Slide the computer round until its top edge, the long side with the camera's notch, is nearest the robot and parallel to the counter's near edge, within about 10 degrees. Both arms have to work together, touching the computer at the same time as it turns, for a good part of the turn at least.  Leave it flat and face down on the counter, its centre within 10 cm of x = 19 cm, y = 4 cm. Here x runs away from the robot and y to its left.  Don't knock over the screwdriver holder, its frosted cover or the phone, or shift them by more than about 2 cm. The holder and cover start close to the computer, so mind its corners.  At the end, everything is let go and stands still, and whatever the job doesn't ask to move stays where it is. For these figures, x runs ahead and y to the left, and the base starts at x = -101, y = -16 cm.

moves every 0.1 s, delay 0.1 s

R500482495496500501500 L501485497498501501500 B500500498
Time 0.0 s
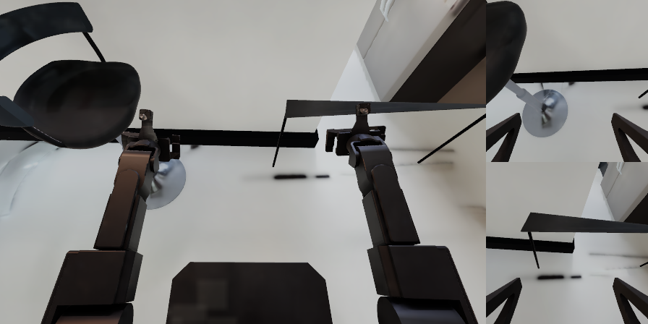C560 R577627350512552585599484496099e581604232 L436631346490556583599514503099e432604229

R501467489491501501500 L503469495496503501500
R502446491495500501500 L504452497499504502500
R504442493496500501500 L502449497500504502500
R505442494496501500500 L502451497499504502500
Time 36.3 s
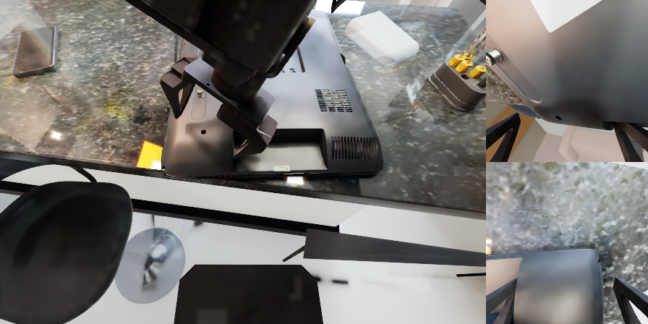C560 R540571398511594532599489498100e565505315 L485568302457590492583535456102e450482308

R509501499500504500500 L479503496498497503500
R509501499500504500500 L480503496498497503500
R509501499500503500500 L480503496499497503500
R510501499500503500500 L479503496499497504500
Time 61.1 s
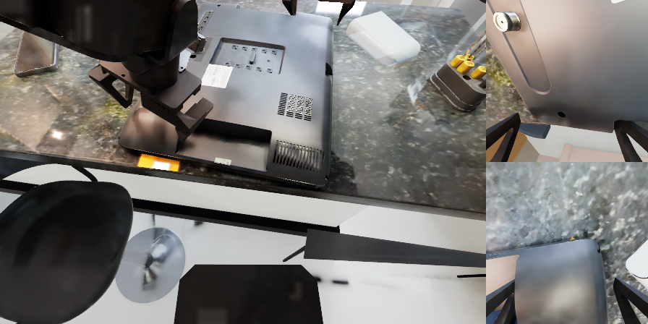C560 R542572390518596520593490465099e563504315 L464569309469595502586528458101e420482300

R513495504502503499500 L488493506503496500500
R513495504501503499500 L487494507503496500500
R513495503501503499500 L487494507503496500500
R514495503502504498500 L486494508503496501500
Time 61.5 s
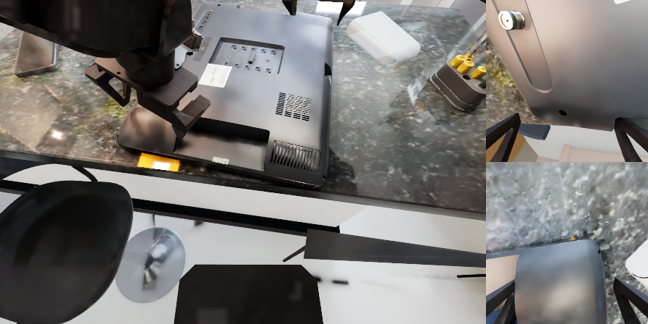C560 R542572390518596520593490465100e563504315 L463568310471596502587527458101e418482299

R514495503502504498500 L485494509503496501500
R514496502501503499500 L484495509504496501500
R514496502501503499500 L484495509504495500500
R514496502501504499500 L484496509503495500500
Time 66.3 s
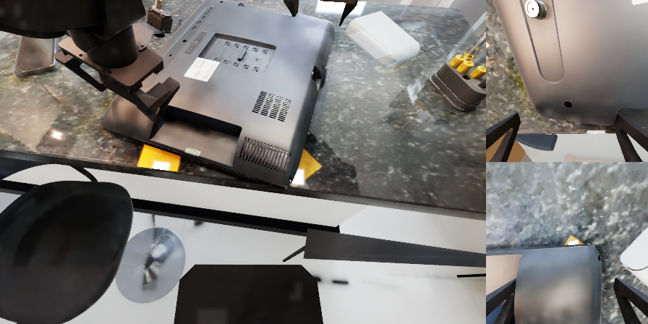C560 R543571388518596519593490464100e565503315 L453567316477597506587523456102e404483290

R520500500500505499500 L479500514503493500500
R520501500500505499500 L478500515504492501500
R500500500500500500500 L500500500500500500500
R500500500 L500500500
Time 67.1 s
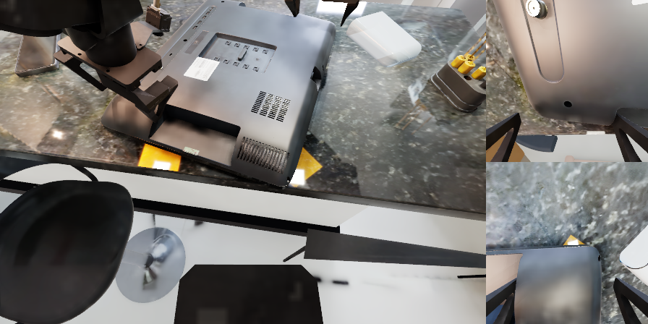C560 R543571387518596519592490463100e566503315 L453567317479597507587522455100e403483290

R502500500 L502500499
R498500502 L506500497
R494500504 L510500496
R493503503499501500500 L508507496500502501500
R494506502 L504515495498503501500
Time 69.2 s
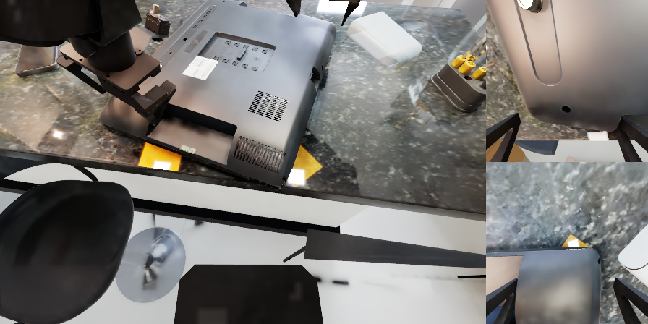C560 R544571388518597518592490462100e565503315 L451569318479597507586522454102e401486290

R518502499500504499500 L481496515504495500500
R500500500500500500500 L500500500500500500500
R500500500 L500500500500500500500 B500500500
L505501497
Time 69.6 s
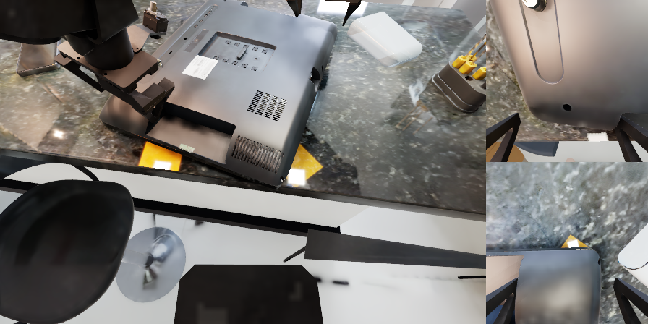C560 R544571387518596519592490462100e566503315 L451569318479598508586522454101e400486289

R502500500 L504501498
R502500500 L503501498
R502500500 L502500498
L502500498
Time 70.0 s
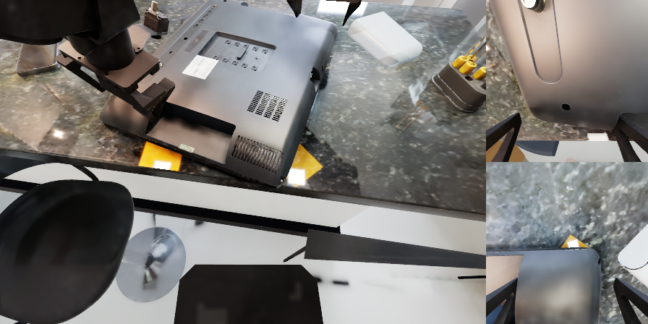C560 R544571387518597519592490462100e566503315 L451569318479597508586522455099e401486290

R501504499 L502502499
R500508498499501500500 L501504499498502500500
R504507499 L497501502499500500500
R508503501499502500500 L493499507501497500500
R511503501500503500500 L491497508502496501500
R513502502500504499500 L489497509502495501500
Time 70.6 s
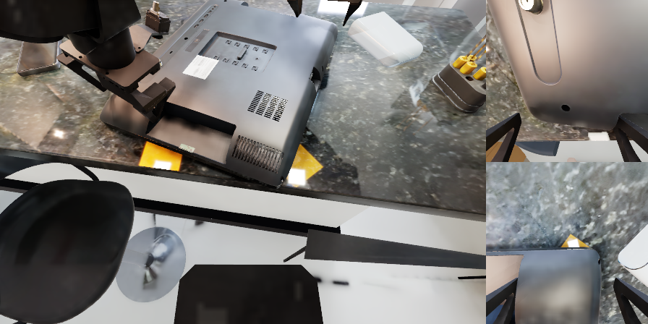C560 R545571387518597518592490462100e566502315 L451569319479598508586522453099e401486290

R514502502500504499500 L488497509503495501500
R516501503501504499500 L487496510503494501500
R516501502501504498500 L486496511503494501500
R517501502501504498500 L484496513504495500500
R516502501500504498500 L483495514504495500500e488503490
R516502500500504498500 L481495515504494500500
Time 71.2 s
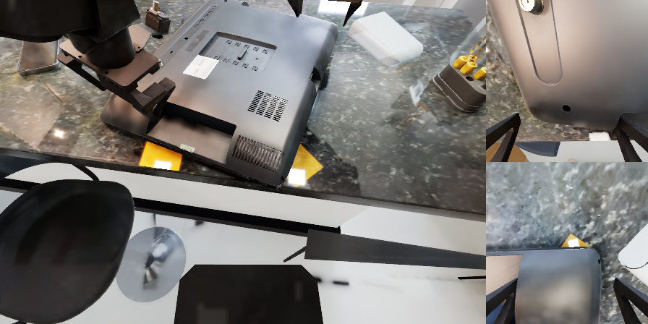C560 R545571387518597518592490462100e566502315 L451568319480598508585522453101e400486289

R516502500500504498500 L481497515504494500500
R500500500500500500500 L500500500500500500500 B500500500
R500500500 L500500500500500500500
L504501498
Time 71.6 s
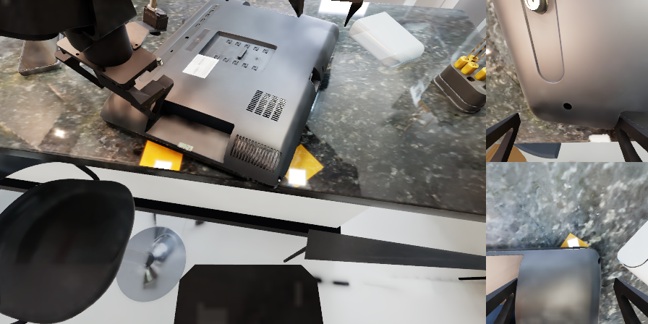C560 R545571387518597517591490461100e566502315 L451568320480598509585522453102e400486289

L503500499
R502500500 L503500498
R502501500 L502500499
R502501500 L501501499
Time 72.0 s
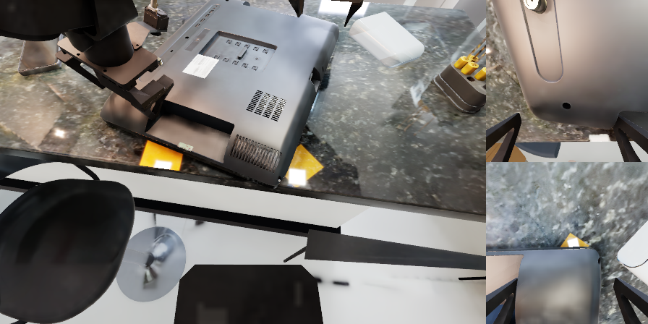C560 R545571387518597517591490461100e566502315 L451568320480598509585522453099e400486289

R502504500 L500504499
R501508499500499499500 L500506499498501500500
R505506500500500499500 L496503503499499500500
R510503501500501499500 L493500507501497500500
R513503502501502499500 L491498508502496501500
R516502502501503498500 L489497510503495501500
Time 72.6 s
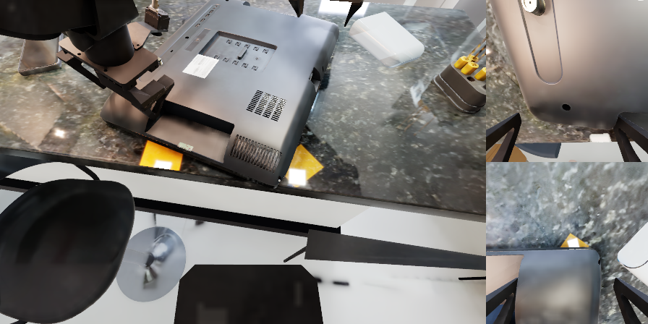C560 R545571387518597517592490461100e567502315 L451568320480598509585522452099e400486289

R516502501500504498500 L487497511503494501500
R518502502501504498500 L486497512503494501500
R518502502501504498500 L485497513503494501500
R519502501500504498500 L484496514504494500500
R519502501500504499500 L483496515504494500500e488504491
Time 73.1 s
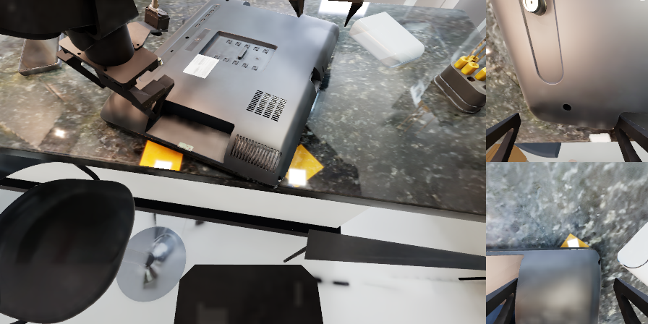C560 R546571387518597517592490461100e567502315 L451568320480598509585521452101e400486289

R519503501501504498500 L481495516504494500500
R519503500501504498500 L481497516504494499500
R519503499500504499500 L481497517504494500500
R520502499500505499500 L480497517505494500500
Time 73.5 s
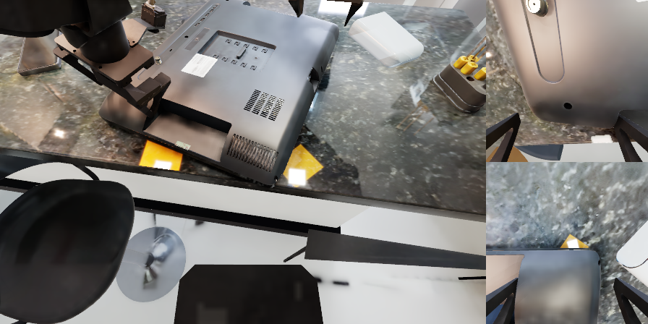C560 R545571387519597518592490461100e567502315 L450568321482598510584521451102e398487287

R520503499500505499500 L479497519505493500500
R519503499500504499500 L477497519505492500500
R500500500500500500500 L500500500500500500500 B500500500
R500500500 L500500500500500500500 B500500500
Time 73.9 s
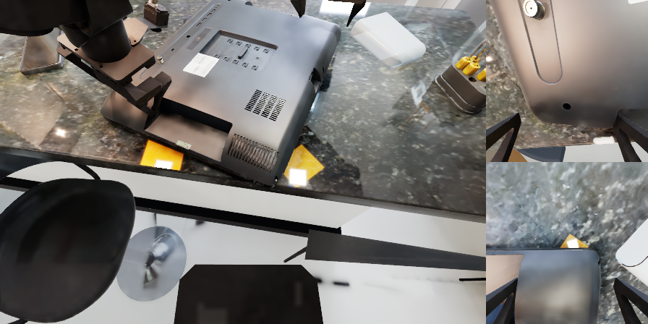C560 R547571386519597518591490461100e568502314 L451568322483598511583521449101e398487287

R502501500 L504501498
R502503499 L502501498
R502503499 L502501498
R502502499 L502500499
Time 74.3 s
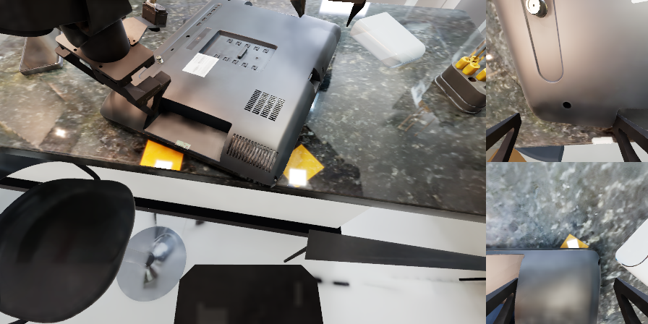C560 R546571386519597518591490461100e568502314 L450568322482598511584521450100e398487287

R502502500 L502500499
R497502502 L505501497
R492502504 L508501496
R491505504 L506505493498494496500
R492508502500499500500 L501511490496487493500
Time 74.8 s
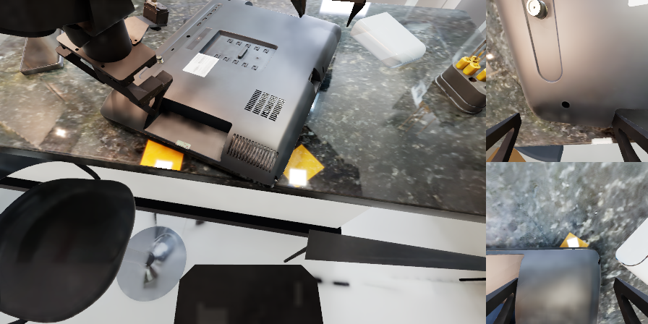C560 R547571386518597517591490460100e567502315 L451567321482598512585521452100e398487288

R493509499 L495513491496487493500
R496508498 L491511493496488493500
R496508496 L493506497498493496500
R499507495 L493503501499497498500
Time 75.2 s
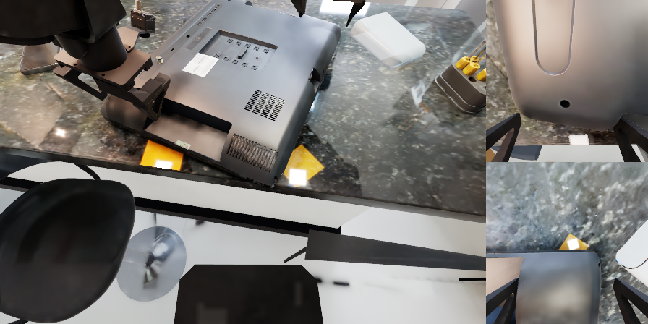C560 R547571387519597517591490460100e567502315 L450571319489599505593512465100e395492287

R506505497499500500500 L493499507501498499500
R513503499499503500500 L490497511503495500500
R518502500500504499500 L490496512503495500500
R521500501500505499500 L489495514504494500500
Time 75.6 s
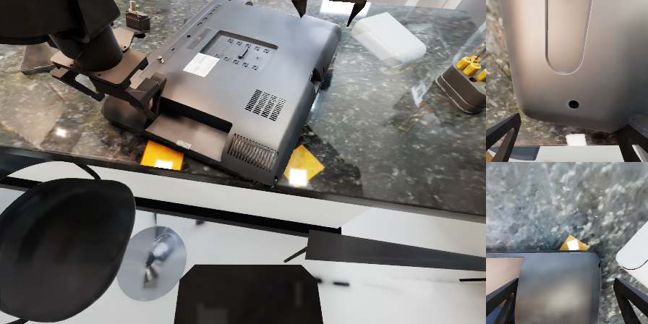C560 R547571387519597518591490460100e568502314 L449571319491599504594510467100e393493286

R523500501500505499500 L488494515504493500500
R525500501500505499500 L486494516504493500500
R525501501500505498500 L486494517505493500500
R525501501500506498500 L485494518505493500500
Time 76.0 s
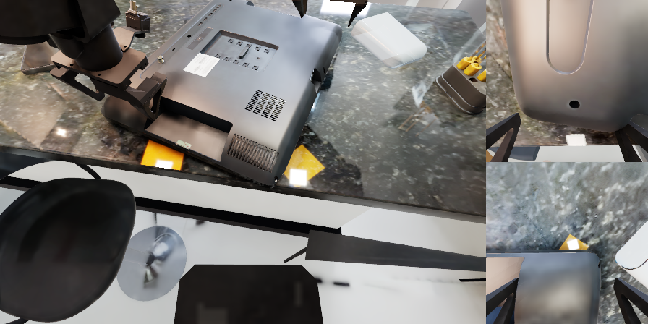C560 R547571387518597517591490460101e568502314 L449571319491599504594510467101e393493286

R525501501501506498500 L484493518505493500500
R525501500501506498500 L483493520505493500500
R525501500500506498500 L482493521506494501500
R525502499500506498500 L481492523507494501500
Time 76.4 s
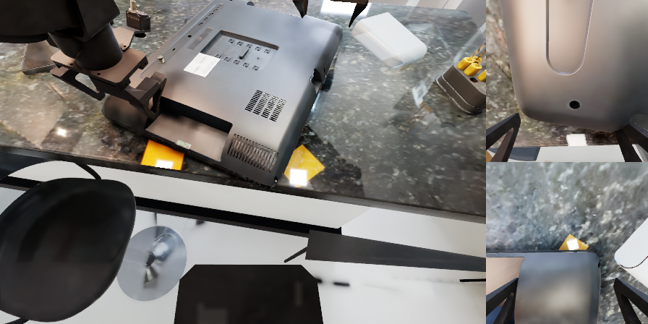C560 R548571386519597517591490460101e569502314 L449571319491600504593509466101e393493285

R525502499500506498500 L480492523507493500500
R525502499500505498500 L478492524507492500500
R525502499500505498500 L477492525507492501500
R525502498500506498500 L476492526507492501500
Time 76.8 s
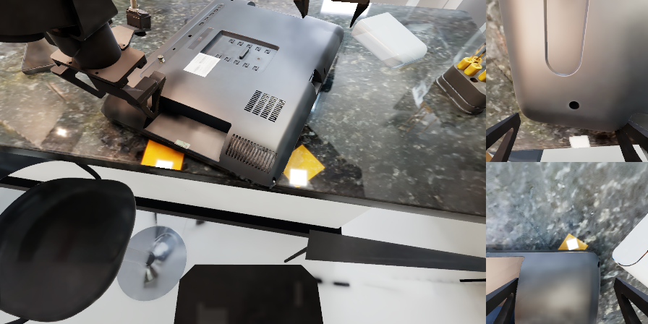C560 R548571386519597517591489459101e569502314 L449571320492600505592509463101e392493285

R525502499500506497500 L476492526507492501500
R524502499500505498500 L475492526507492501500
R524502499500505498500 L475492526507492501500
R524502498499505497500 L474492526507491501500
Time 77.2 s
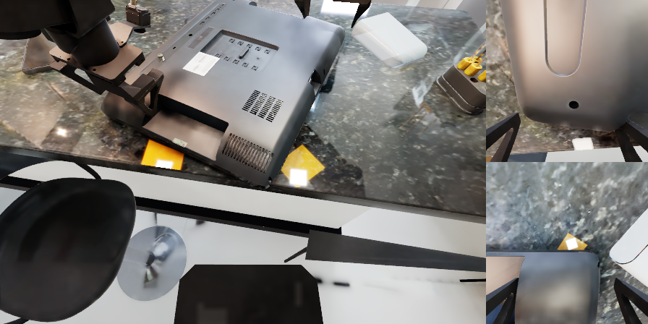C560 R549570385519597517590489458101e570502314 L448571322493600507591509460101e392492284

R524503498499505497500 L473492526507491501500
R524503498500505497500 L473492526506491501500
R500500500500500500500 L500500500500500500500 B500500500
R500500500 L500500500
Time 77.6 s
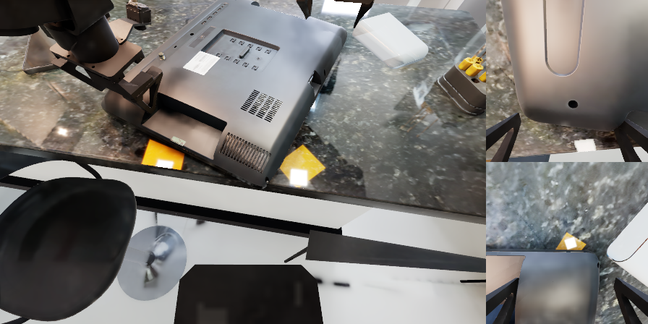C560 R550570384520597516590488458101e570501314 L448570323494599508590509458101e391492284

R502501500 L503501497
R503501500 L502501498
R503501500
R503501500
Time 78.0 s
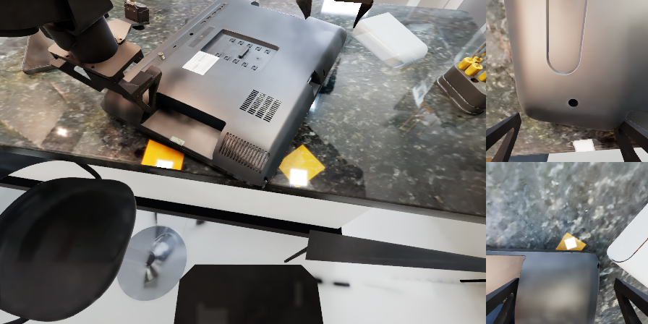C560 R550570384520597516590488458101e570501314 L448570323493599508591510460100e391492284

R503502500
R498502502 L504500497
R493501505 L508501495
R492505504 L507504495499500501500
R492509503501499499500 L505507495499499501500
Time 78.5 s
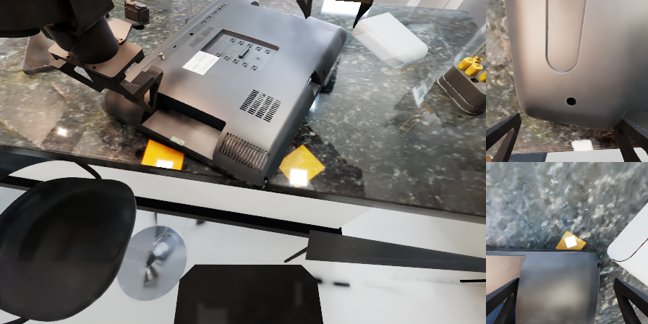C560 R550570384520597515590488457100e570501314 L448570323492599509592511461100e392492284

R494510499 L499508497
R496509496 L496506498
R497507495 L494503501
R500507494 L492502502
